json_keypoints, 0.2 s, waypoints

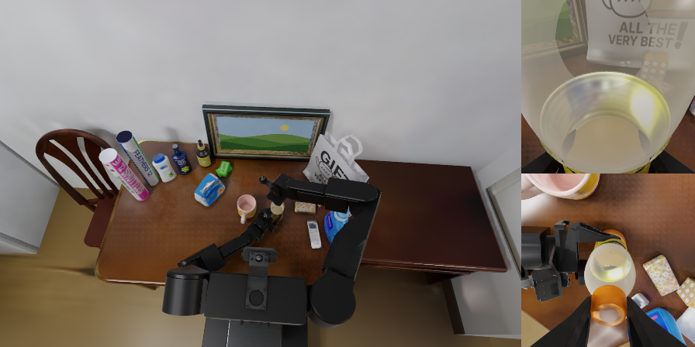R 434 -67 210, 1 1 -100, 81 -59 0, 31. L 439 -72 70, 76 -63 -17, -64 -77 -1, 51. Camera -87 -4 1350, 50 2 -87, 6 -100 1
{"right": {"points": [433.0, -68.2, 329.8, 413.9, -51.8, 209.8, 454.7, -81.7, 209.9]}, "left": {"points": [347.8, 3.7, 90.6, 415.8, -99.3, 69.6, 461.6, -44.4, 70.1]}}

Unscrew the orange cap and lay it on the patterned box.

{"right": {"points": [432.7, -72.2, 327.4, 422.7, -70.7, 207.5, 442.4, -74.3, 207.4]}, "left": {"points": [347.6, 3.3, 91.3, 427.3, -85.2, 69.8, 447.2, -62.1, 70.1]}}
